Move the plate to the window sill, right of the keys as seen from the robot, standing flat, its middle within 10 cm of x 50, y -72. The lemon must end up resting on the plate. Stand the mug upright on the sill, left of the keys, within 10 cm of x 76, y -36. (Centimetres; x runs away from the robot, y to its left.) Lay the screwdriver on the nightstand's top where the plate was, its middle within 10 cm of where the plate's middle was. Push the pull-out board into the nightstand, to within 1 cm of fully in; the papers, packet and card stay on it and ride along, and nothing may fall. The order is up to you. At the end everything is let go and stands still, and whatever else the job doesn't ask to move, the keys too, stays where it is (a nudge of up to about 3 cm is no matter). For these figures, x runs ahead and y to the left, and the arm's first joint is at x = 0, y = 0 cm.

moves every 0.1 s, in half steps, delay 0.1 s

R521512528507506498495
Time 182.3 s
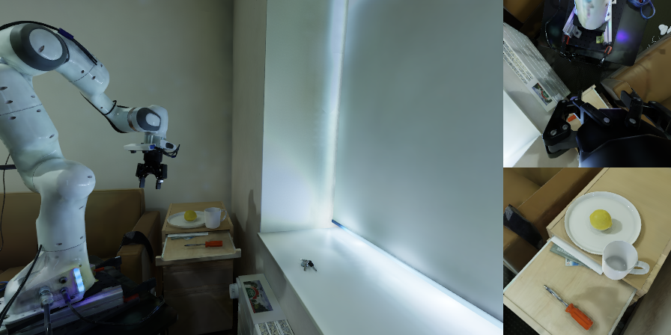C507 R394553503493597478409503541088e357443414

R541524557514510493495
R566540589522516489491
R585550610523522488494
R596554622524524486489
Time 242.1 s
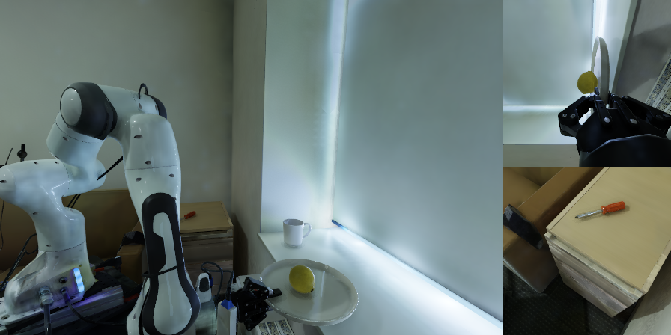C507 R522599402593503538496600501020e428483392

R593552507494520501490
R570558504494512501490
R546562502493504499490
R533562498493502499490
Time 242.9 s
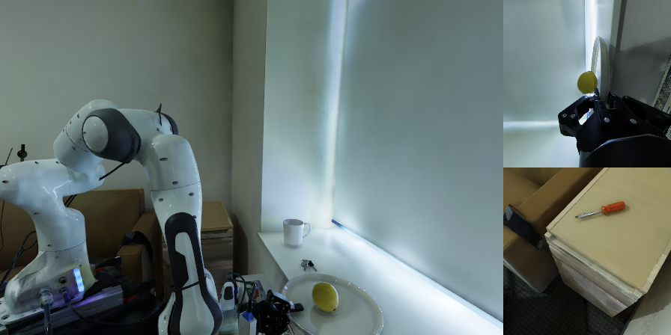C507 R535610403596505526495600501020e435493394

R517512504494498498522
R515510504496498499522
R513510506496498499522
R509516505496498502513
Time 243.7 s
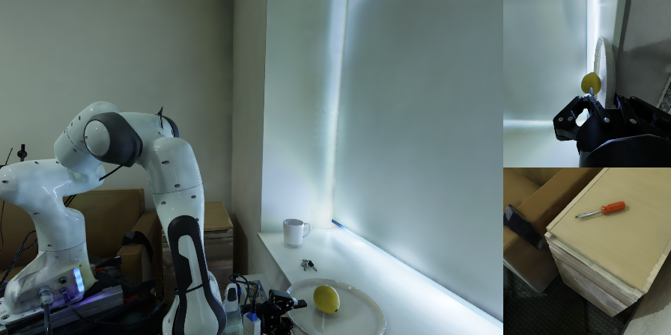C507 R537610403596503526497600500042e436495394

R496520502
R494518501
R494514501
R494508501
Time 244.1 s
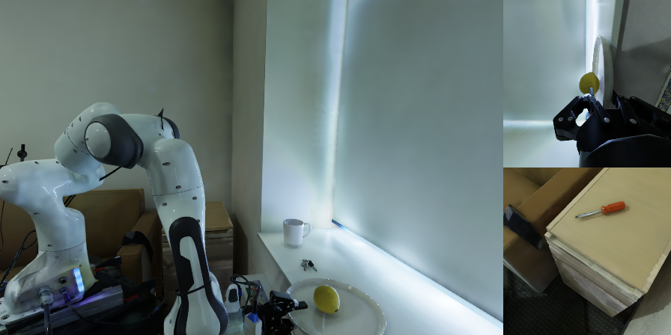C507 R538612403596504526496600499042e436496394

R496504502
hold
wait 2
R480498496
R458498491
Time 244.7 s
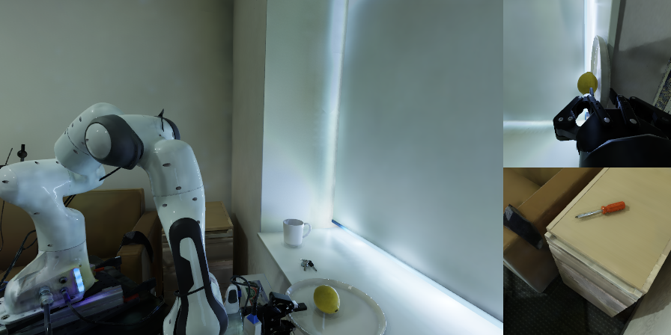C507 R537613403596505527495600499042e436496394

R435498485
R416494479
R414488481
R418484483502502494500
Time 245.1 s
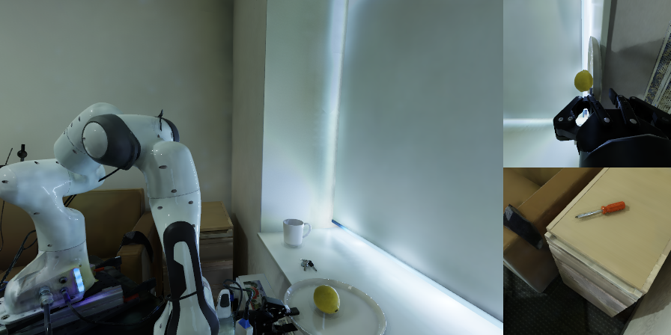C507 R531616402596506528494600498042e435496392

R436486489501502496460
R453486494501502498460
R466488497500502500462
R470492498500502503471
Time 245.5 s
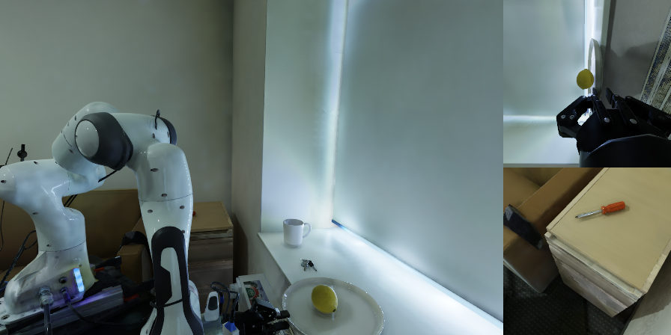C507 R526615401596503527497600499028e434496390

R473496498500500503480
R476496498500500503480
R477496499502500501480
R481496497
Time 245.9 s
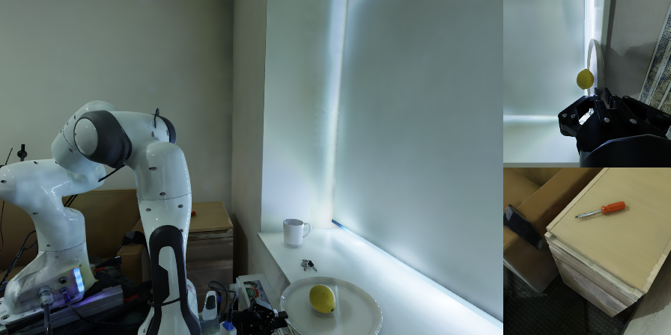C507 R524614401596504527496600499020e434495390

R483496499
R486496498
R490496499
R504496501
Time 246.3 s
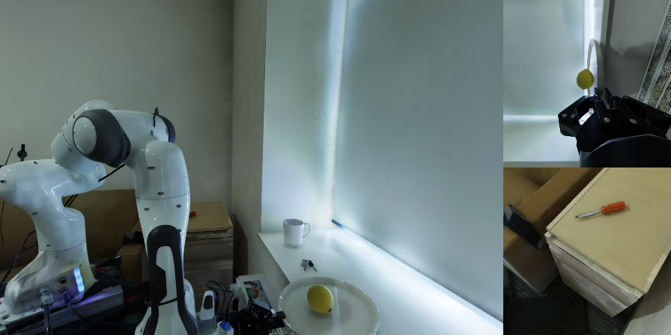C507 R522614400596504527496600499020e434494390

R517496504
R530496507
R544496510
R561496514
R578496518
R593496520
